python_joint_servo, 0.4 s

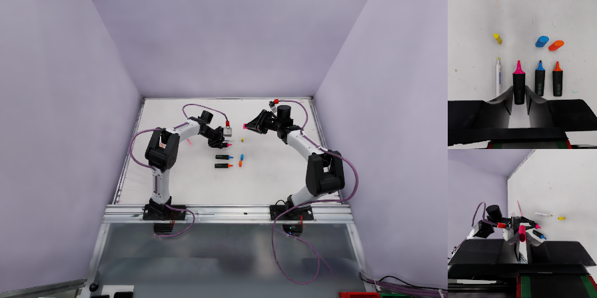R joints 10 90 59 0 -37 49, 386 -105 197, 55 72 -42, 4 -53 -85, 15. L joints -25 119 83 -32 40 57, 363 35 51, -3 -70 -71, -100 2 3, 26. Camera -170 9 975, 48 1 -88, 0 -100 -1
right.servo_j([0.182, 1.576, 1.032, 0.002, -0.649, 0.850])
right.gripper.move(0.015)
left.servo_j([-0.442, 2.072, 1.442, -0.565, 0.701, 0.993])
left.gripper.move(0.026)

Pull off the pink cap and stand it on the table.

right.servo_j([0.180, 1.565, 1.034, -0.001, -0.647, 0.846])
right.gripper.move(0.000)
left.servo_j([-0.528, 2.181, 1.557, -0.644, 0.480, 0.962])
left.gripper.move(0.015)
